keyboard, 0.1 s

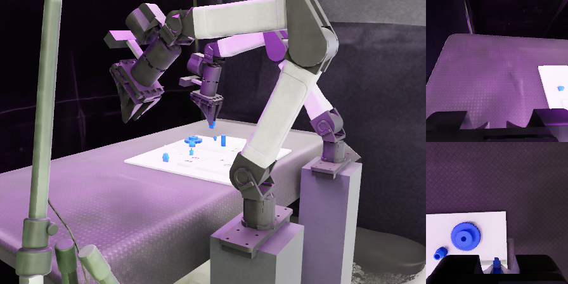R -2 310 1471, -21 97 16, 56 -2 83, 10. L -181 183 919, -63 67 40, 53 -1 85, 28. Camera 382, 0 25 97, 100 0 0

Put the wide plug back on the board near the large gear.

R> f4 x10 L> x1
